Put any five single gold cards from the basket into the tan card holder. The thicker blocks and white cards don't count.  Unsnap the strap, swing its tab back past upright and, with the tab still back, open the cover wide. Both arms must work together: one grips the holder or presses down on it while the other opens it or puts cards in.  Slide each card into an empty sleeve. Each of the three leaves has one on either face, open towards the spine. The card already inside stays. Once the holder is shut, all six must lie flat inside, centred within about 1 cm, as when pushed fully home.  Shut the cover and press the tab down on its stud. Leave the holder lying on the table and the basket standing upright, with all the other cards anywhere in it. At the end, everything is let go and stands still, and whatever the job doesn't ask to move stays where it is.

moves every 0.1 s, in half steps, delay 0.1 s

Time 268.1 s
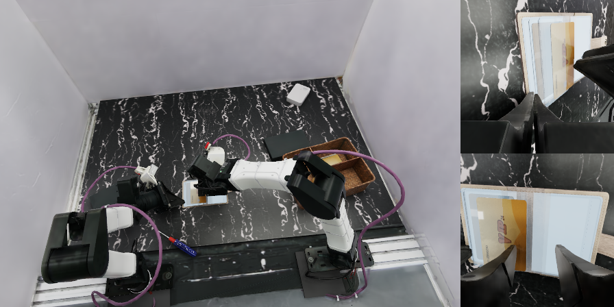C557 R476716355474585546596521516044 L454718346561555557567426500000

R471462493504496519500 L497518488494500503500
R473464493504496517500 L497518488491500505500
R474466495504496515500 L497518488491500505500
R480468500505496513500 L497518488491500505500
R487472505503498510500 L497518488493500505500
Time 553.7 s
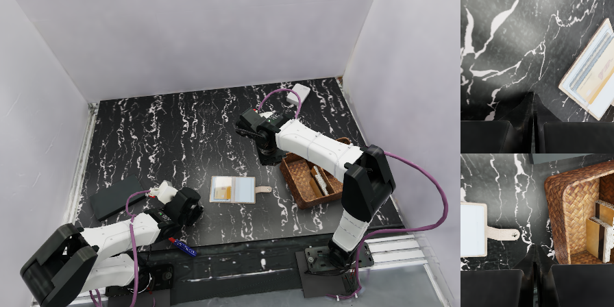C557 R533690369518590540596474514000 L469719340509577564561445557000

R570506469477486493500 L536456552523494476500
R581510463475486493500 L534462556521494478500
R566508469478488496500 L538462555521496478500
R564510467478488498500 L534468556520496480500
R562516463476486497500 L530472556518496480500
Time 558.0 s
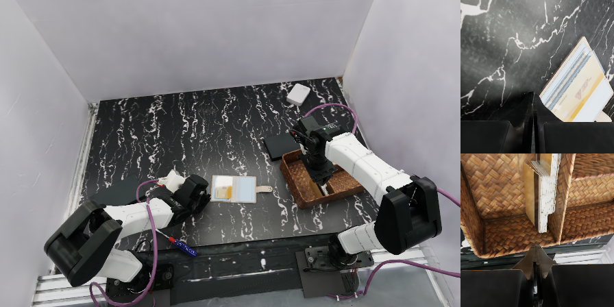C557 R568695352520596518591475532000 L474719350508576565559444558000

L529484525510502485500
L529484525510500485500
L529484525510500485500
L529484525510502485500
L529484525510502485500
L530484523510502485500
L529484525510500485500
L530484523510500485500
L530484523510502485500
L529484525510502485500
L500500500500500500500
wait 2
L502498502
L502488502504500496500
L502478502507500495500
L502468502511500491500
L505458507515500488500
L511460513518498486500
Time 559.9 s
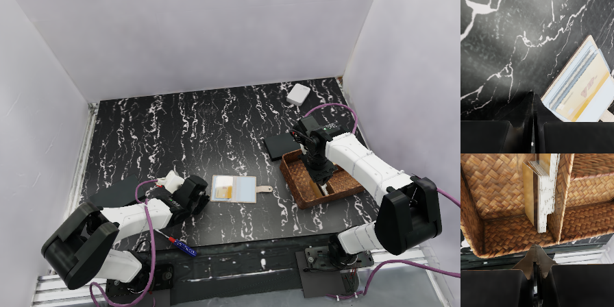C557 R568695353520596518591475532000 L472719348507578563561447559000

L518460522518498484500
L523460531518498484500
L525460533518498484500
L525460533518498484500
L525460531518498484500
L525460531518498484500
L525462531518498484500
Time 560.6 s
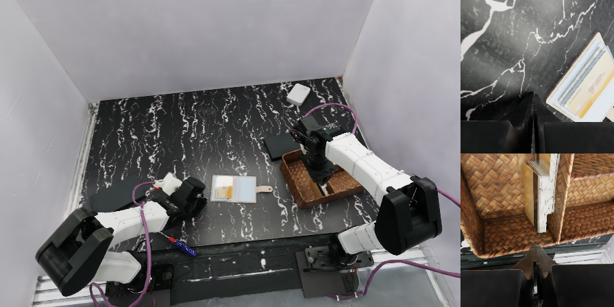C557 R568695353520596518591475532000 L471719346506578562562448559000

L525462531518498484500
L525466531518498484500
L521472526516498486500
L518478522511498489500
L512486515507498493500
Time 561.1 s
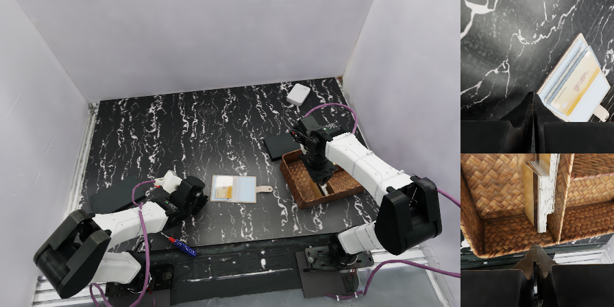C557 R568695353520596518591475532000 L473716349510574567559441556000

L507492509505498494500
L504496504
hold
hold
L498504496
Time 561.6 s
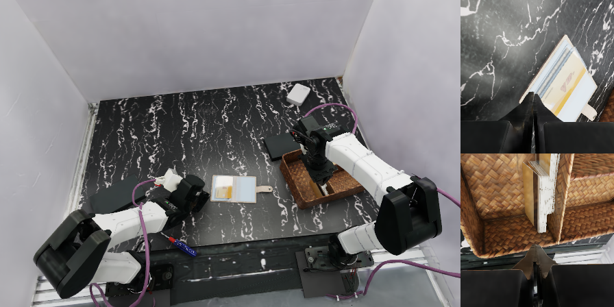C557 R568695353520596518591475532000 L475714351512571569556438555000

L498504496
L498504496
L498504496
L498504496
L498504498
L496504498
L498508500496500504500
L502512500495502506500
L504514502493502505500
L506516505493502505500
L507508507496500504500
L509500509
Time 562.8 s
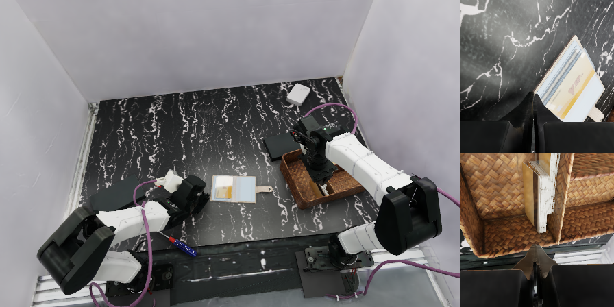C557 R568695353520596518591475532000 L474717350510574567558442557000

L509494511
L507492511
L507492511
L509492509
L507494509
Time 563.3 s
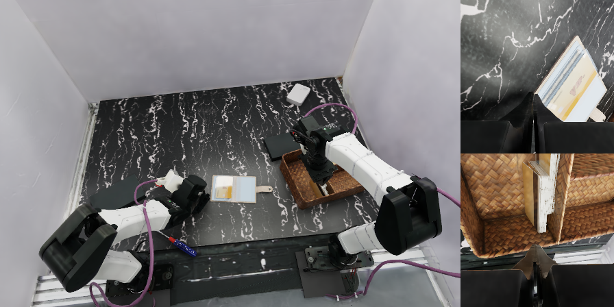C557 R568695353520596518591475532000 L474717351510574567558441557000

L502498504
hold
hold
hold
hold
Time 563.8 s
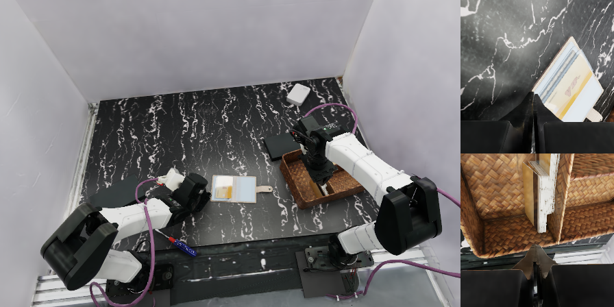C557 R568695353520596518591475532000 L475717351510574567558441557000

hold
L506502501500502500500
L512502501500504502500
L512502501
L516500504
L516502502500504500500
L516506502498504502500
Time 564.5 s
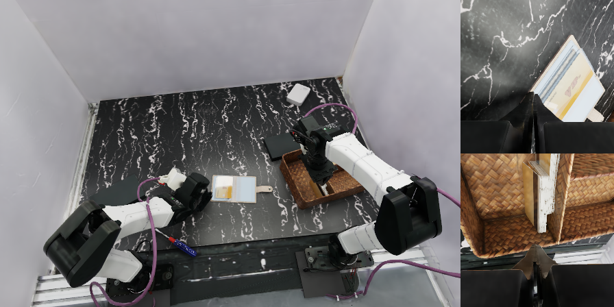C557 R568695353520596518591475532000 L477717352510575566559442557000

L514508504
L510504503
L506502501
L506502497
L506502497
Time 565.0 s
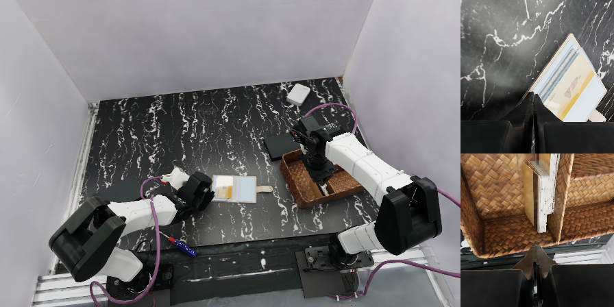C557 R568695353520596518591475532000 L478718352509575565560443557000

L506502497
L506502497
L506502499
L504502498
L504502496
L504502498
L504502498
L504502498
L504502498
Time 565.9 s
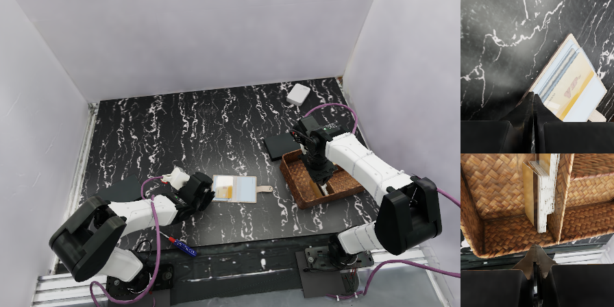C557 R568695353520596518591475532000 L478718353509575566560443556000

hold
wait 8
L502504498498502502500
L504506498
L504508498496502504500
L504512496496502504500
